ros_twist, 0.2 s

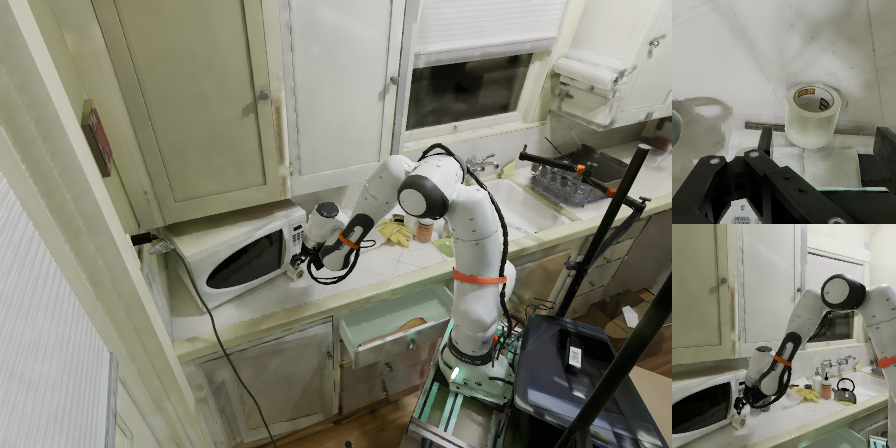R 632 -72 102, 40 -10 -91, 27 96 1, 75. Camera -9 792 1095, 40 -69 -60, -87 -50 0

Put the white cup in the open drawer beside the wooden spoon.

twist: {linear: {x: 0.000, y: 0.002, z: 0.002}, angular: {x: 0.00, y: 0.02, z: 0.01}}
gripper: {position: 0.074}
